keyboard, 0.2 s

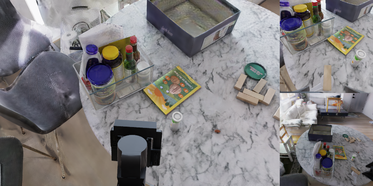R -9 634 229, 6 52 85, 100 0 -7, 73. Camera 769, 0 85 53, 100 0 0

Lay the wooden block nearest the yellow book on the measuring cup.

> r2 w1
